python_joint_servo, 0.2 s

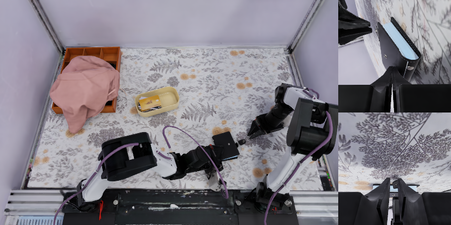R joints -14 106 64 -58 -12 53, 260 -309 25, -12 24 -96, -93 -37 2, 13. L joints -73 122 53 42 -2 87, 196 -178 28, 30 -84 -45, -15 42 -89, 0. Camera -173 8 964, 50 2 -87, 1 -100 -2
right.servo_j([-0.252, 1.857, 1.114, -1.020, -0.202, 0.922])
right.gripper.move(0.013)
left.servo_j([-1.269, 2.130, 0.926, 0.728, -0.031, 1.520])
left.gripper.move(0.000)

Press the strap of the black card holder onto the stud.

right.servo_j([-0.255, 1.832, 1.055, -0.982, -0.198, 0.924])
left.servo_j([-1.273, 2.142, 0.928, 0.730, -0.045, 1.516])
